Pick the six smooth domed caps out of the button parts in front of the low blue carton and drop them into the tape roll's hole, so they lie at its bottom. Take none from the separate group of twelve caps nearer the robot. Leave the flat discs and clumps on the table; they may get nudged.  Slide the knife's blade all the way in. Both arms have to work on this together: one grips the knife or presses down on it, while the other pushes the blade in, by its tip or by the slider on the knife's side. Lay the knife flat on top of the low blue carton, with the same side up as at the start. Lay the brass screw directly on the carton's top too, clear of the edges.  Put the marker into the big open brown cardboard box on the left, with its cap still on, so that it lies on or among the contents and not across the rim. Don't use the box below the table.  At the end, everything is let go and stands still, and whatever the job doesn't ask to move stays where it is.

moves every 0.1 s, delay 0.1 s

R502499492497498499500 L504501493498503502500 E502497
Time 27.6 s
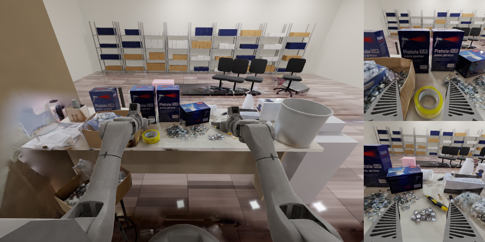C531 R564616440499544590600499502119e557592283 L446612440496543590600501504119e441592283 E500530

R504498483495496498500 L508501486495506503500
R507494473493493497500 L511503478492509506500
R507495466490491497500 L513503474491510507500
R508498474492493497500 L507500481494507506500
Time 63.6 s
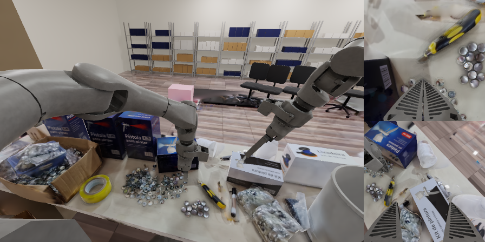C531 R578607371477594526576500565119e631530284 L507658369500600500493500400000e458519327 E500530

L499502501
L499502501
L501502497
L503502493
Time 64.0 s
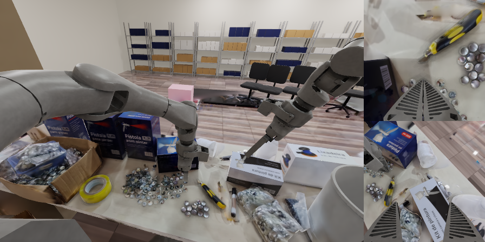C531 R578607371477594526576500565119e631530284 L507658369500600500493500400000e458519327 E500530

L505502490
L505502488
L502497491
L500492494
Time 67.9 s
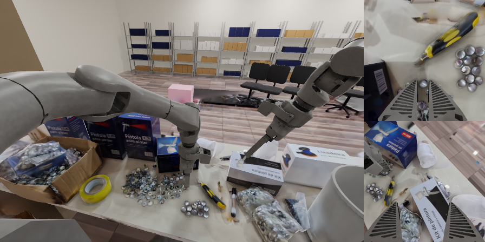C531 R578607371477594526576500565119e631530284 L509659367499600500493500400026e459520327 E500530

L500501499500500500492
L500501498500500500492
L500500499500500500492
L500500499499500500492
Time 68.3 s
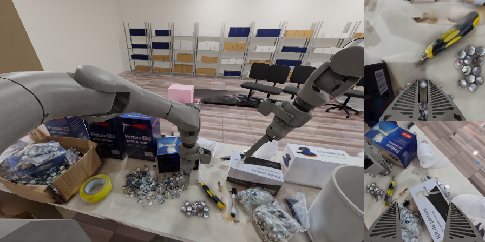C531 R578607371477594526576500565119e631530284 L509659367499600500493500400019e459520327 E500530

L500500499499500500495
L500500499500500500495
L500500499500500500506
hold
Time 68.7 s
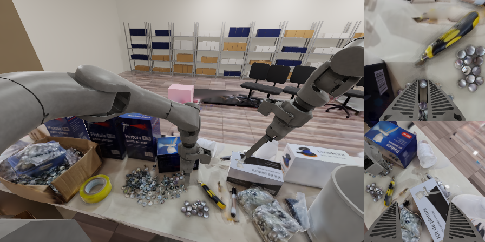C531 R578607371477594526576500565119e631530284 L509659367499600500493500400019e459520327 E500530

hold
hold
L500489499
L499479499
L483469499
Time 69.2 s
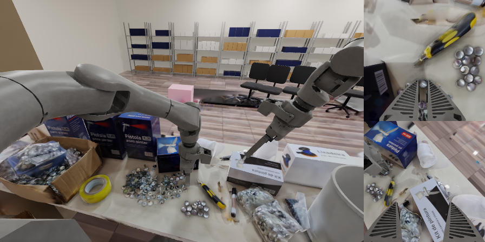C531 R578607371477594526576500565119e631530284 L509657367499600500492500400019e458518327 E500530

L468465498
L461473500500497500500
L460484500500495500500
L461489498500495501500
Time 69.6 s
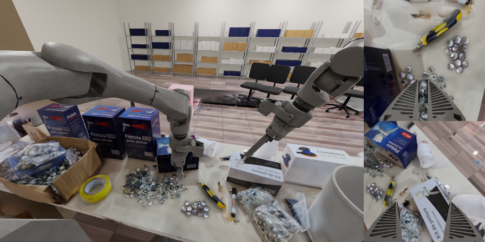C531 R578607371477594526576500565119e631530284 L498646365500600499493499400019e446509327 E500530

L461493498500494501500
L462496498500493500500e464497494
L461497497500493500500e464499492
L460498498500493500500
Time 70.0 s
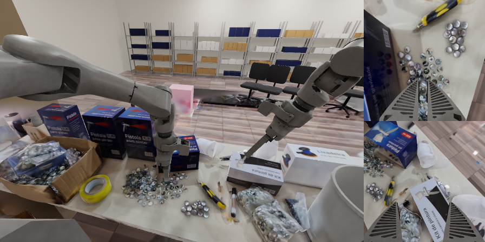C531 R578607371477594526576500565119e631530284 L484644363499600499500499400019e434507324 E500530

L460499498500493500500
L461497500501494500500
L461497500501494500500
L462497500501494500500
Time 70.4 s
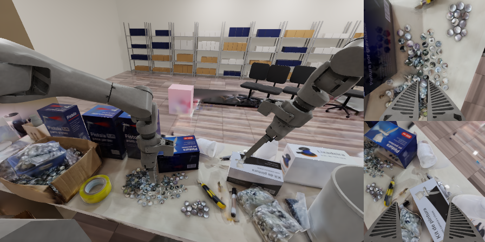C531 R578607371477594526576500565119e631530284 L468645361499600498509499400019e422506320 E500530

L463497500501494500500
L464497500501494499500
L463497500501493499500
L463496499501493500500
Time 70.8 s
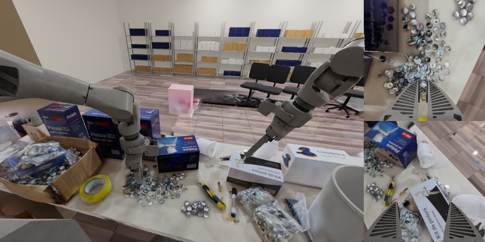C531 R578607371477594526576500565119e631530284 L453645359499600499517499401019e411505314 E500530

L464496498500494500500
L464497498500494499500
L464497499501494499500e476502480
L464496499501494500500
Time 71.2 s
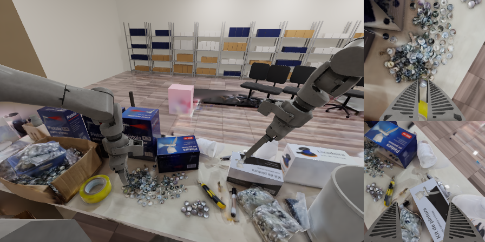C531 R578607371477594526576500565119e631530284 L436644358499600499525500403019e402504307 E500530

L464497497500493500500
L464497498500493499500
L463497499501494499500
L463498499501494499500
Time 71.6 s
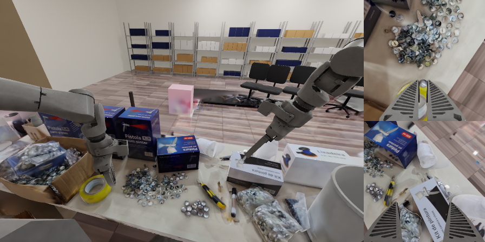C531 R578607371477594526576500565119e631530284 L423644355499600499532499405019e396505300 E500530

L465498499501494500500
L478497501501496500500
L482499501
L479501500
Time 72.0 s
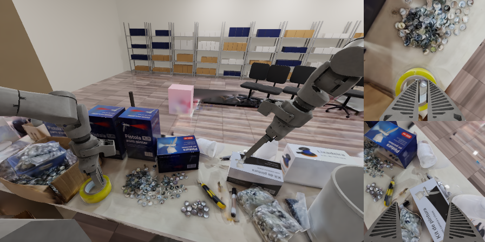C531 R578607371477594526576500565119e631530284 L412644354499600499538500407019e391505294 E500530

L479502499
L483501500500498499500
L486500501
L490500501
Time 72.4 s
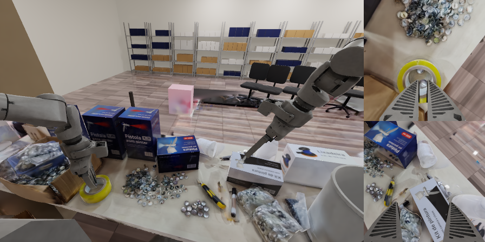C531 R578607371477594526576500565119e631530284 L404646353500600499539499408019e389506291 E500530

L492500501
L492500501
L493500501
L493500500
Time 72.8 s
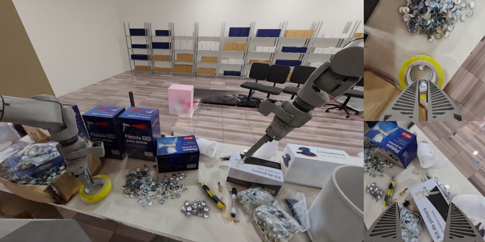C531 R578607371477594526576500565119e631530284 L401646353500600499539499408019e388506290 E500530

L493500500
L493500501
L495500501e502494502
L497499501e503494503
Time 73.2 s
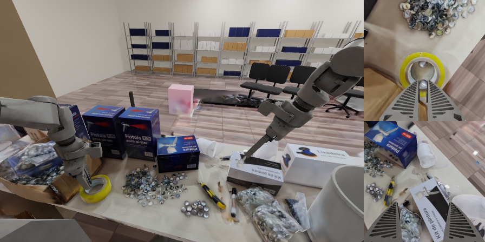C531 R578607371477594526576500565119e631530284 L399647352500600499539499408019e388507290 E500530

L501495507
L501497504
L501499502
L501499502
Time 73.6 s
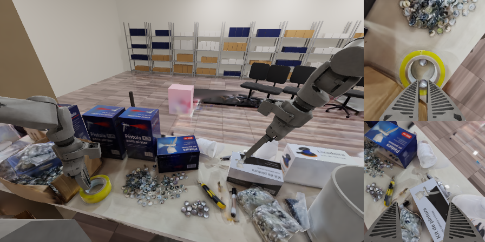C531 R578607371477594526576500565119e631530284 L398647353499600499539499408019e389506290 E500530

hold
hold
hold
L501499500500500500514
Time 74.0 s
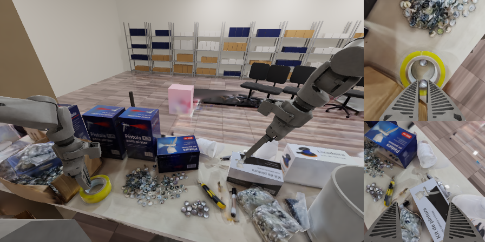C531 R578607371477594526576500565119e631530284 L398647353500600499539499408019e389505290 E500530

L500499500500500500509
hold
hold
hold
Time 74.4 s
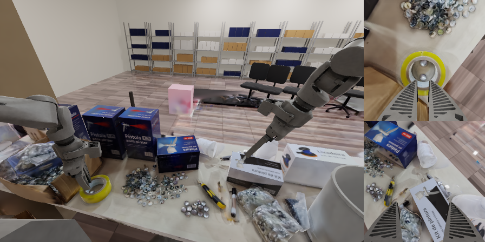C531 R578607371477594526576500565119e631530284 L398646353500600499539500408028e389505290 E500530

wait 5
L512497502
L523494504
L532494506501501501495
L534496505501502501495
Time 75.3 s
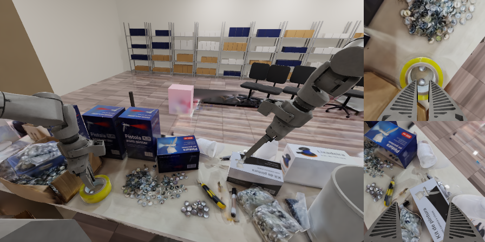C531 R578607371477594526576500565119e631530284 L404645354500600500540500408027e390504292 E500530

L536496504500503500492
L522498502500502500492
L523501502501504501492
L531502504502505501493
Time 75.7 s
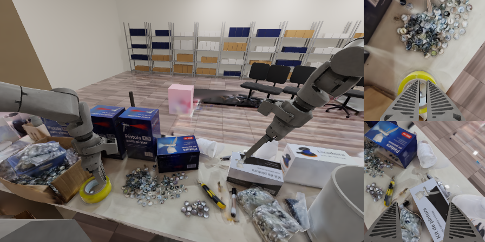C531 R578607371477594526576500565119e631530284 L416643356499600501537501407015e393503296 E500530

L538502503502506501494
L525503500501504501495
L525504501501505500495
L532503503502505500500
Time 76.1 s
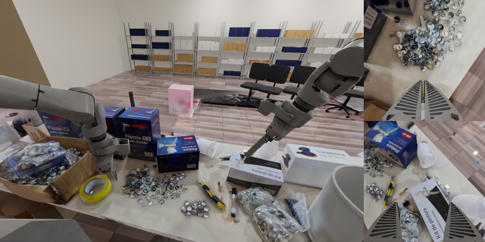C531 R578607371477594526576500565119e631530284 L428643358499600504530504405002e397503301 E500530

L538503503502506501500
L525503500501505501500
L525503500501505501500e508507510
L532503503502505500500e511508513
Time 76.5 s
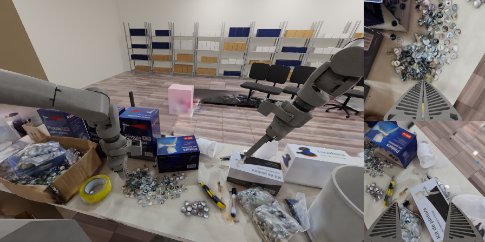C531 R578607371477594526576500565119e631530284 L441642361499600508523508403000e402504307 E500530

L536506501502506501500
L526504500501504501500
L526503500501505501500
L532503502502505500500
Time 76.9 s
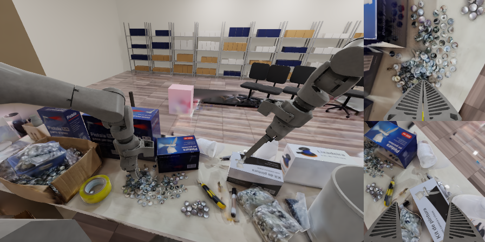C531 R578607371477594526576500565119e631530284 L453644362498599511516511402000e407506312 E500530

L538503503502506500500
L526504500501505501500
L526504501502505501500
L532503503502505500500
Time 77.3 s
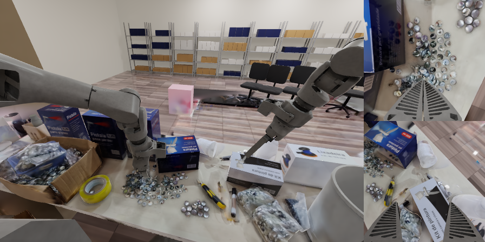C531 R578607371477594526576500565119e631530284 L464644364499599514510514401000e413507316 E500530

L537503502502506500500
L526503501501504501500e522499511
L526503501501504501500e525498511
L534500507503505500500
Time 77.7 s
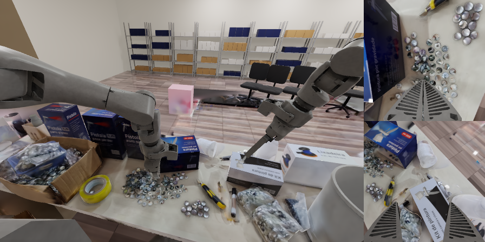C531 R578607371477594526576500565119e631530284 L475645364499599516504516401000e421508320 E500530

L541500506503506500500
L527503501501505500500
L524505503501504500500
L525505508502503500500e526499506
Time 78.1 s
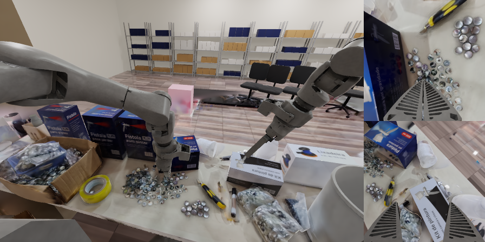C531 R578607371477594526576500565119e631530284 L488645367500598519497519402000e432509324 E500530

L526505508502503500500e527498506
L523502508501503500500
L518502506
L511501503
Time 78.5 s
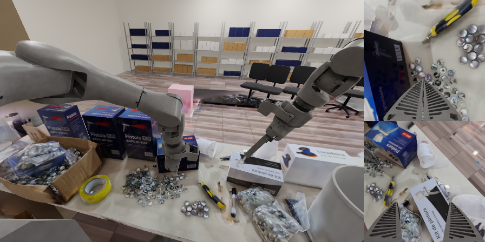C531 R578607371477594526576500565119e631530284 L495646370500598521494521402000e439509326 E500530

L509503504
L509504506
L509504506
L507503505e510497501
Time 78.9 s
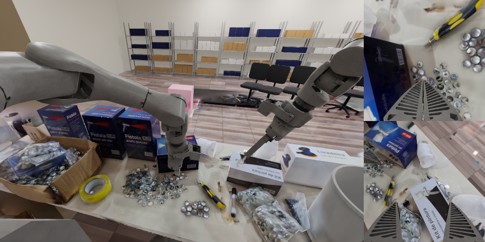C531 R578607371477594526576500565119e631530284 L497647372500598521494521402000e442509326 E500530

L507504504e510496500
L509501506
L508501505
L505501502
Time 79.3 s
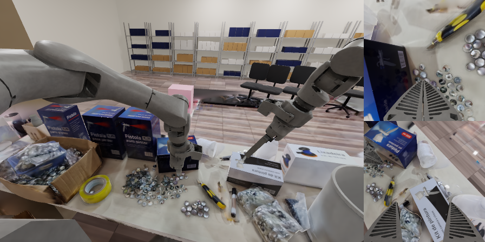C531 R578607371477594526576500565119e631530284 L499648374500598521494521402000e445509327 E500530

L503501500
L502501499
L503501500
L503501500
L503501499
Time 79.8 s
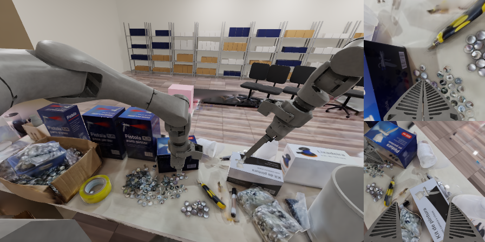C531 R578607371477594526576500565119e631530284 L499648374500598521494521402000e446509327 E500530

L502501499
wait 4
L502509504
L504518507
L502520506
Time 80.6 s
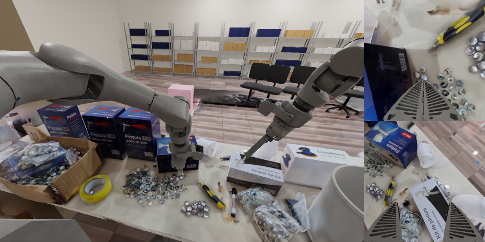C531 R578607371477594526576500565119e631530284 L501651375500598521494521402000e447511327 E500530

L502518504
L501512502
L500508500
L499505500
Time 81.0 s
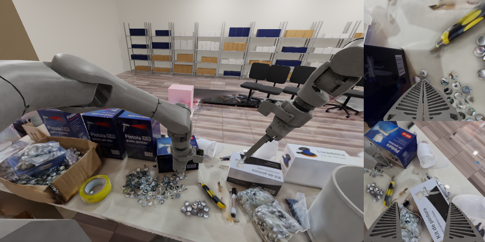C531 R578607371477594526576500565119e631530284 L502657376500598521494521402000e450515328 E500530

L499503501
L499502501
L498503501
L498503501
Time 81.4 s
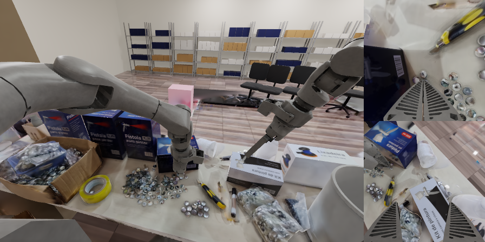C531 R578607371477594526576500565119e631530284 L502658376500598521494521402000e450516328 E500530

L498503501
L498502500
L498502499
L502502494
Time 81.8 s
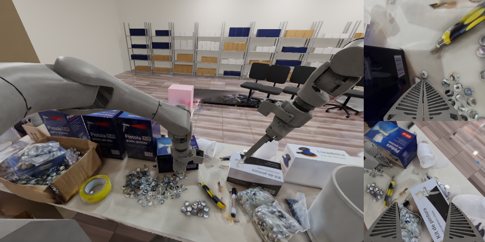C531 R578607371477594526576500565119e631530284 L502658377501598521494521403000e451516328 E500530

L507502489
L510503485
L510503484
L510503483
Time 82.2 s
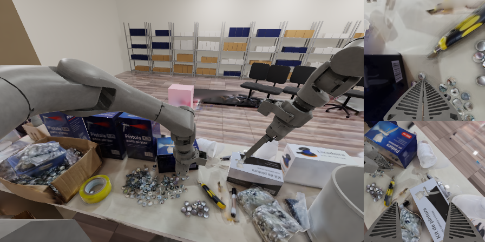C531 R578607371477594526576500565119e631530284 L505658375501597522493522403000e452517328 E500530

L509503482
L505503487
L504503488
L504502487
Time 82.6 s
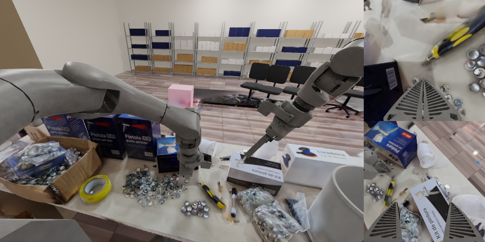C531 R578607371477594526576500565119e631530284 L509658371501597522493522403000e454518328 E500530

L503502488
L500497492
L499492494e502487499
L497493498496500501529e507484499
